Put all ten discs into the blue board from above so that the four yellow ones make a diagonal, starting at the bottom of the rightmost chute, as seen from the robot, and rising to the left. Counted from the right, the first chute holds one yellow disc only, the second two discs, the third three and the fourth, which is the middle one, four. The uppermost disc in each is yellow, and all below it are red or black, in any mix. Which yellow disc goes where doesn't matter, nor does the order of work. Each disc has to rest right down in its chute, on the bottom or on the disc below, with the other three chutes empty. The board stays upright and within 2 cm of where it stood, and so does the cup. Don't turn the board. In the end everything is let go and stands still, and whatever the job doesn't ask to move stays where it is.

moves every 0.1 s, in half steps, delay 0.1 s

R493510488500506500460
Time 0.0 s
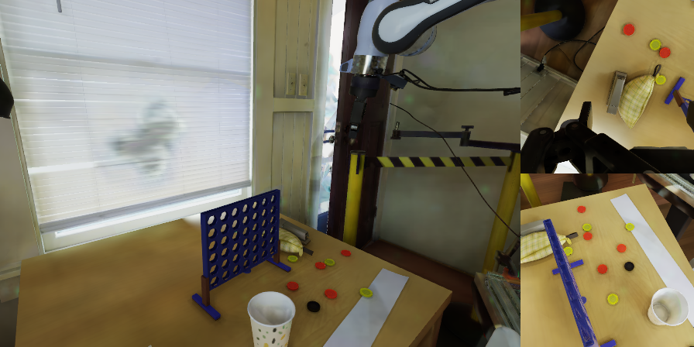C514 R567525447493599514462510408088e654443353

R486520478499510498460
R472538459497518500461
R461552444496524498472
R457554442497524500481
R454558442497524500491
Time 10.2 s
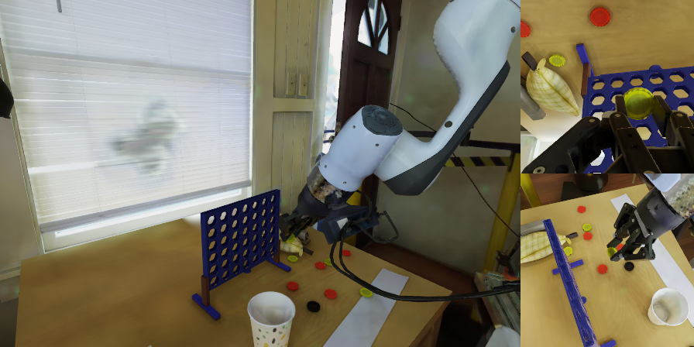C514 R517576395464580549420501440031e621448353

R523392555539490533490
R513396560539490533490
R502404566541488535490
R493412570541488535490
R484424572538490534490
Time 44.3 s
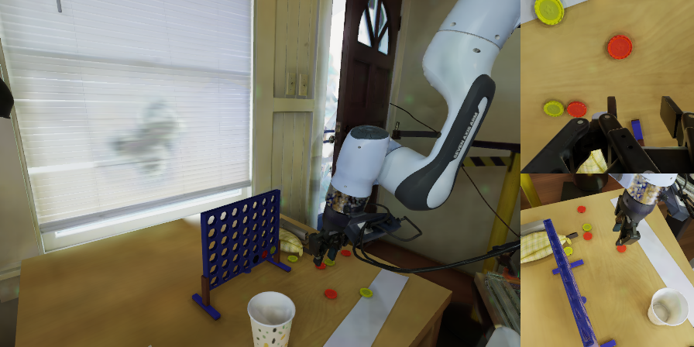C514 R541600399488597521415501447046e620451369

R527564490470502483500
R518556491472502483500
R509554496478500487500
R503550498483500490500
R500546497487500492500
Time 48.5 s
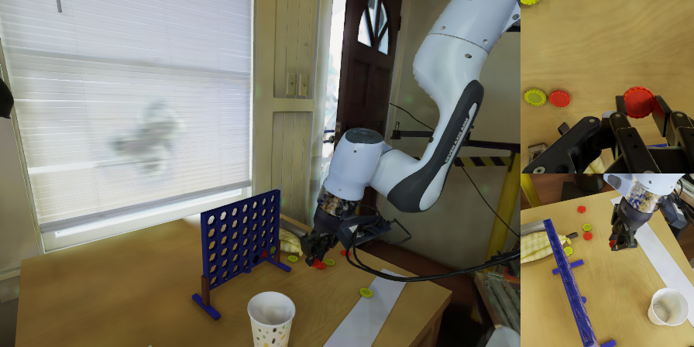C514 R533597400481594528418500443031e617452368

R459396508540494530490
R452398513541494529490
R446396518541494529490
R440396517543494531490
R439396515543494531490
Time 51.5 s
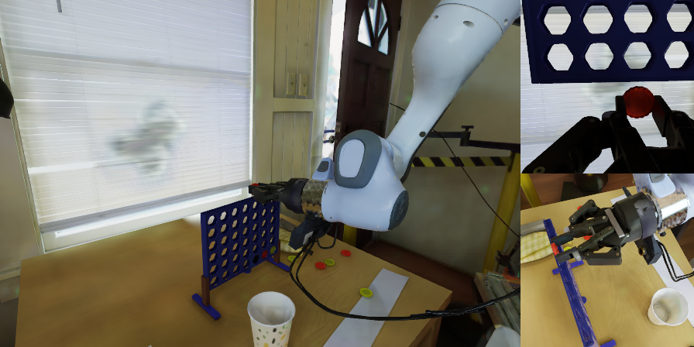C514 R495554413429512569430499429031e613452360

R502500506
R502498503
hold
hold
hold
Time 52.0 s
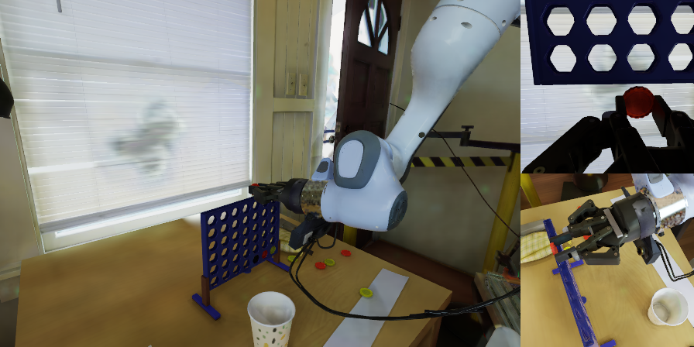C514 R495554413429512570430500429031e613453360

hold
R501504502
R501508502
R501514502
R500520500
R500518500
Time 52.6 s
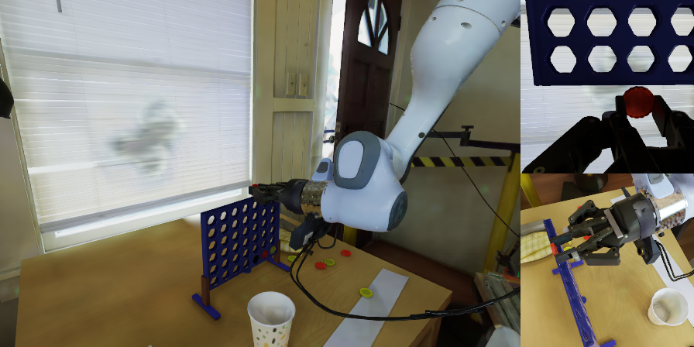C514 R495555413429512570430501429031e613453360

R500512500
R500506500
R497502500
hold
hold
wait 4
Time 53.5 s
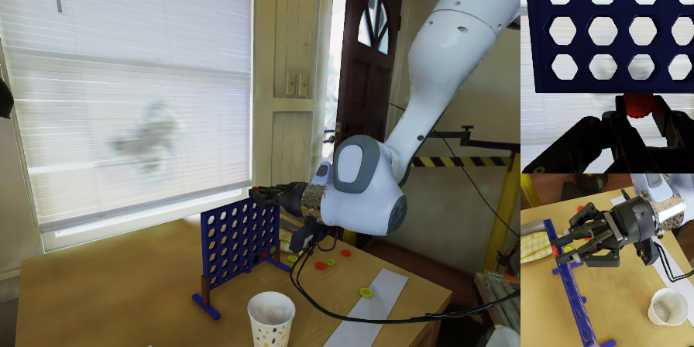C514 R495557413429512570430501429031e611453360

hold
hold
hold
R502500499498500501516
R502500499498500501516
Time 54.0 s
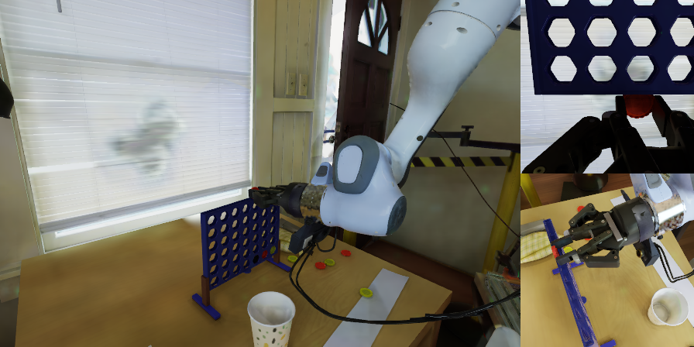C514 R495557413429512570430501429031e611454360

R502500499500500500516
R502500499500500500509
R503488498
R505474496
R532464486495502494500
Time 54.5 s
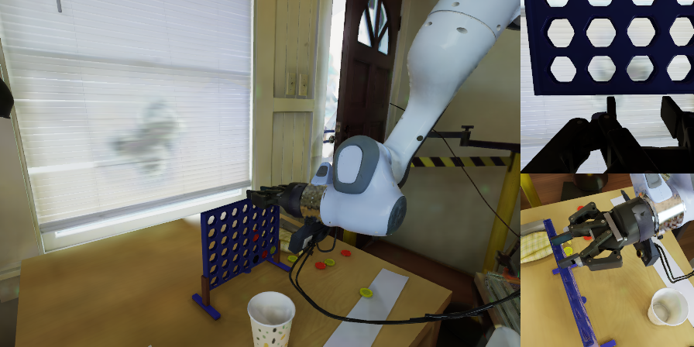C514 R495557413429512570430500429047e612453360

R558456477489506488500
R587476483480510480500
R610496490477514472500
R606506498478514474500
R605522514477514472500
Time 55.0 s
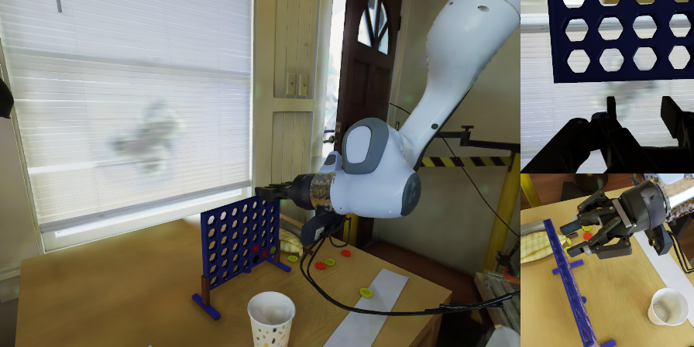C514 R502555411433523571427498432047e619449358

R601534522476514471500
R591536525477512472500
R588538532475512474500
R587540533473514473500
R580536530475512476500
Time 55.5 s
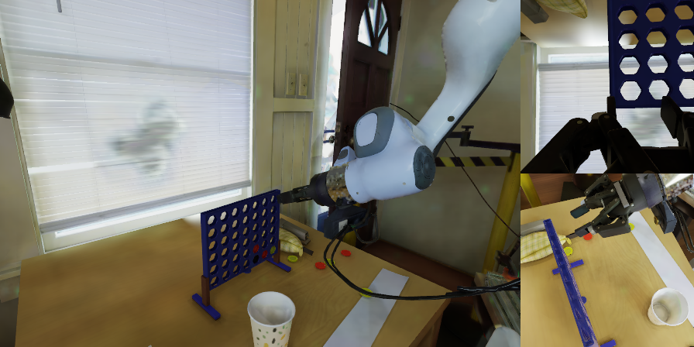C514 R516562416444543571421498439047e626447358

R578538532472512476500
R580542530469512475500
R573538528472510479500
R573538531470510477500
R571542532469510478500
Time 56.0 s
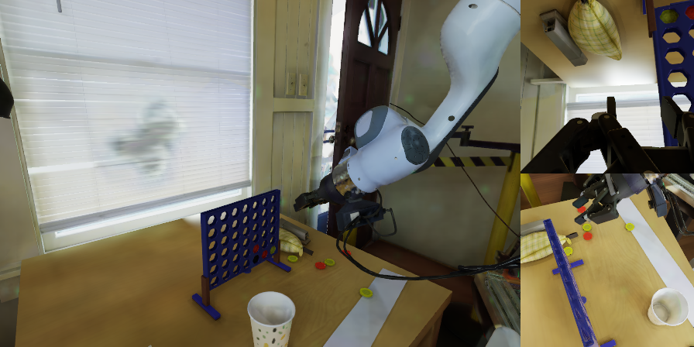C514 R529571423457562566416499446047e628447361

R565542527470508480500
R564548529467508479500
R565552531466508481500
R557548530467506482500
R558550531467506482500
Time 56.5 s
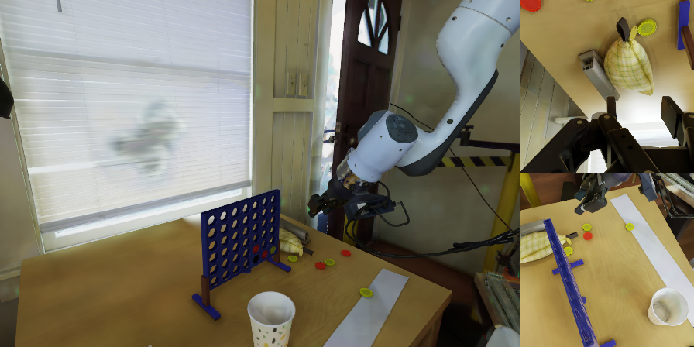C514 R542579430471578556412500453047e629447366

R558552534465506483500
R553546528468504487500
R556550528466502485500
R559552529465502486500
R554546525467502489500
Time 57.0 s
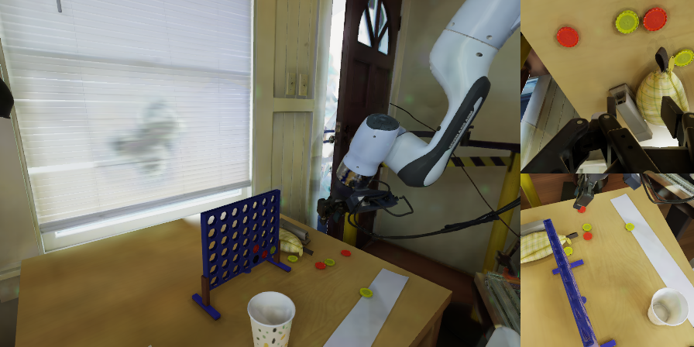C514 R553589438484590540409501459047e627450372

R554550525467500489500
R555554527464500489500
R552550523469498488500
R549558526468496487500
R543564531466494485500
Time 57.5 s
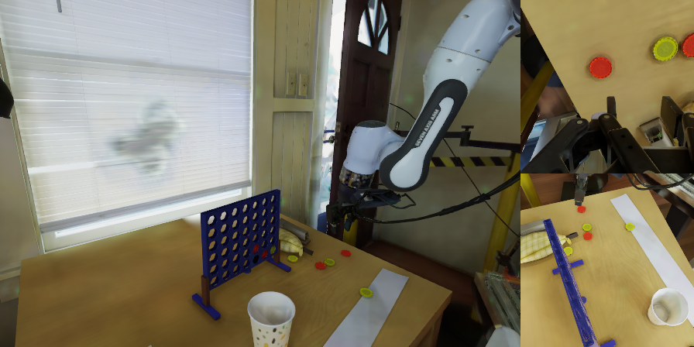C514 R564599443492598520407500462047e627453381

R531560529469494488500
R517562527474492492500
R507560520479492496500
R502556513485492496500
R499544508488492497500
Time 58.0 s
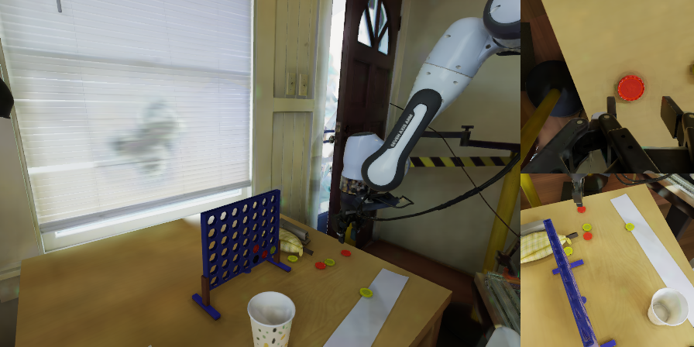C514 R571610447499600504408501460047e627459392

R495536506492494499500
R495526506494496499500
R495520506
R498518507
R499516508
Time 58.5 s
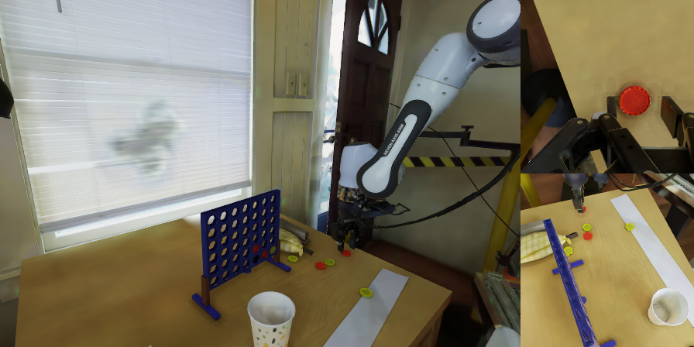C514 R571617446500600500409500458047e625464397

R499512508
R498512511
R500514513
R500510513
R500506513
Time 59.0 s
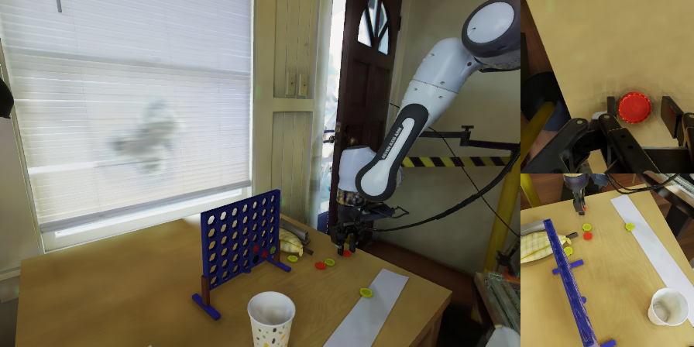C514 R571620446501600498409500458047e625465399

R498502514
R498498514
R498498511
R499498506
R500500503
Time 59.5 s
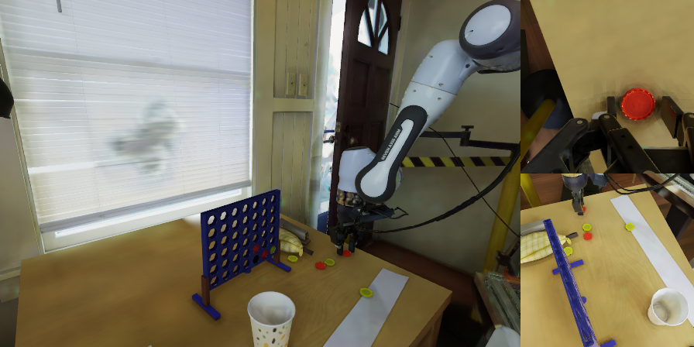C514 R571621447500600500409500458047e624466400

hold
hold
hold
R500500500500500500460
R500502500500500500460
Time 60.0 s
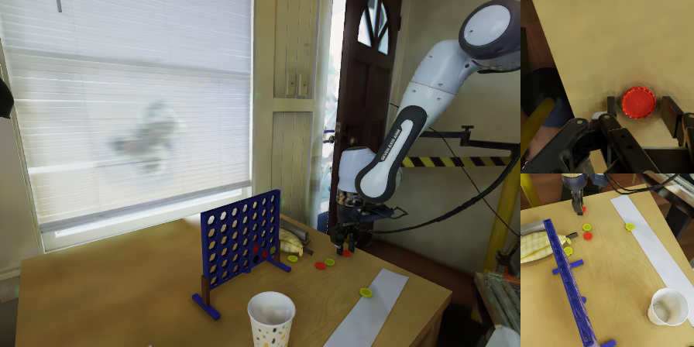C514 R571621448500600500410500457045e624466399

R499500498500500500460
R499500498500500500466
R498486497500500500469
R496470495500500500469
R478442484505504504469
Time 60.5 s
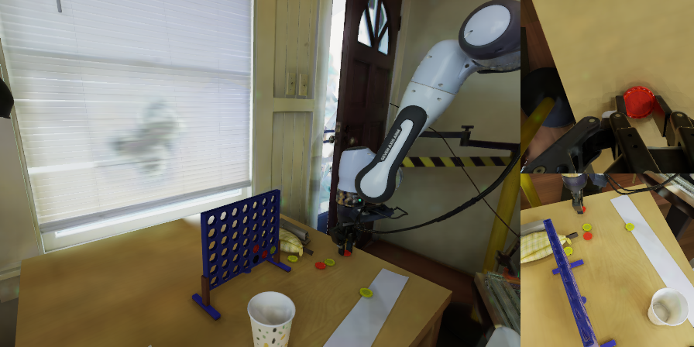C514 R571620448500600500410500457031e624466399

R463414470512508506490
R443390450524510512490
R431380431536512515490
R431380417543508518490
R434384412546504521490
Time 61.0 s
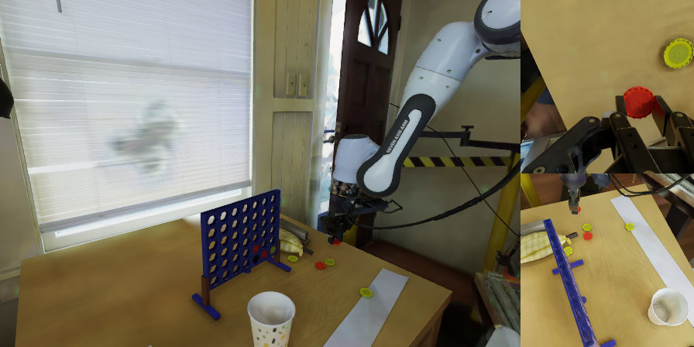C514 R559608445494599514410500457031e623460390

R440394415543502521490
R464420435530504517490
R463428443528504517490
R477446462519504516490
R461438457526500518490
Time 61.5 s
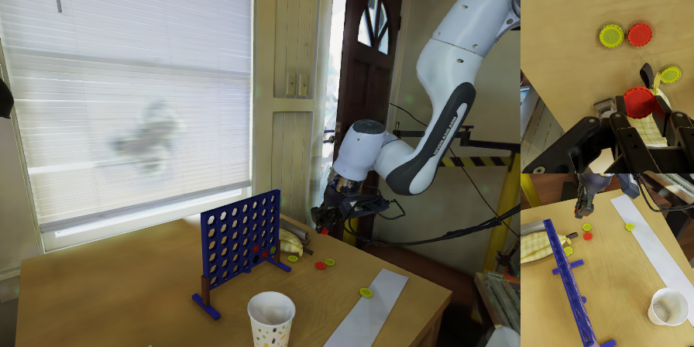C514 R546593433483591537411502454031e621452372

R444428452533498521490
R425414443541496525490
R411402441543494528490
R405396439545492531490
R405394439544490532490
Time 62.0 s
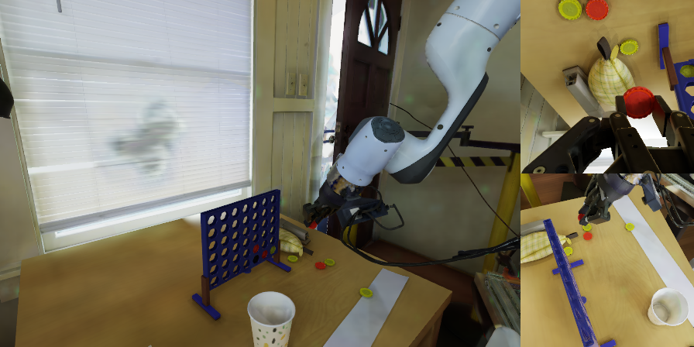C514 R533581422469579554414502448031e623449364

R406396440545490534490
R407398442543488535490
R404400444542486536490
R402402446539486536490
R398404454537484537490
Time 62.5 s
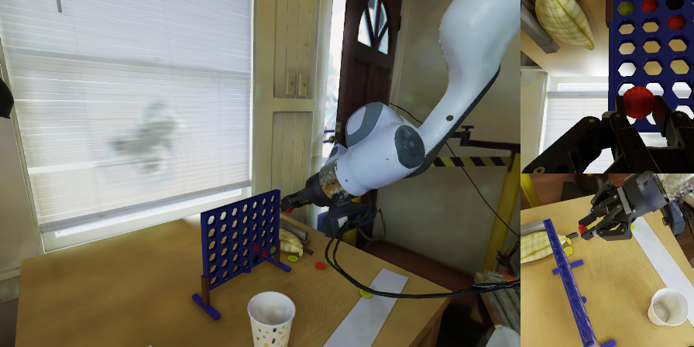C514 R514565411451554568420502440031e625447357

R392408458537484537490
R399430478533484535490
R412456493527486530490
R426478505519490526490
R443490507514492522490
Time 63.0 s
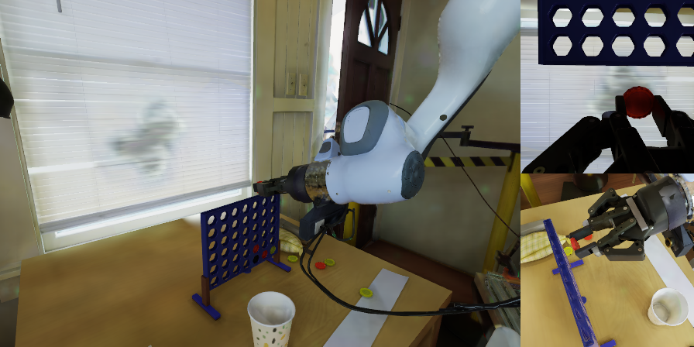C514 R497550405435526571427503432031e621448354

R456502508510494517490
R465510506508494514490
R474514505505496514490
R477514502504496512490
R480514503503496510490
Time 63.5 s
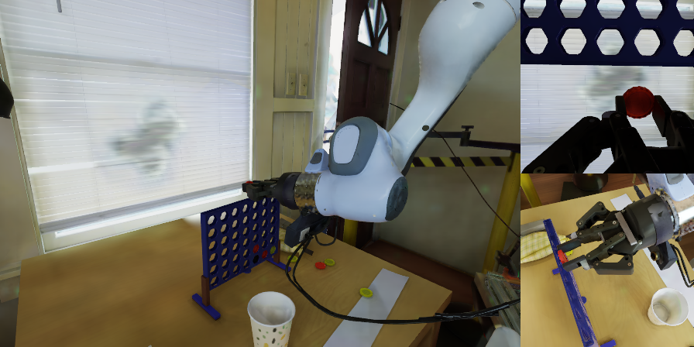C514 R491551407431516570429503430031e614452355

R483508500502496509490
R486508501502498509490
R490508500499498508490
R492508499498500507490
R493504498498500507490
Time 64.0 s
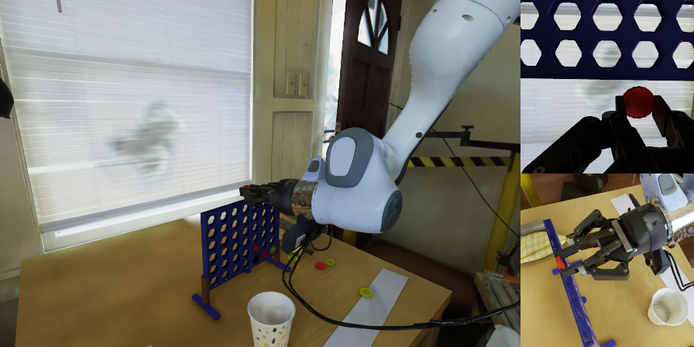C514 R489554407430514570430503429031e610454356

R493500498498500507490
R493496498498500507490
R493496498498500507490
R495496496499500506490
R495496496499498506490
